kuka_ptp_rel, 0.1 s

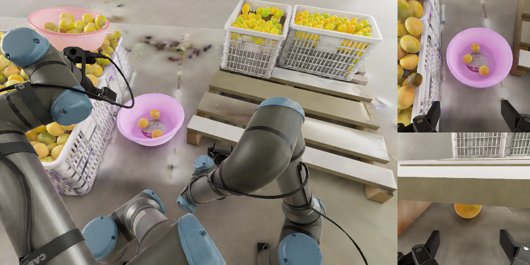R joints -26 -122 -124 -152 -26 216, 516 -97 27, 96 -10 -25, -10 -100 0, 87. L joints -45 -53 -109 -86 72 40, 372 366 434, 49 1 -87, 1 -100 0, 88. Camera -117 5 911, 63 3 -78, 8 -100 2

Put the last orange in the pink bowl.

R: PTP_REL {A1 -0.80, A2 -0.18, A3 0.34, A4 1.27, A5 -0.53, A6 -1.37}
R: GRIP(87.6)
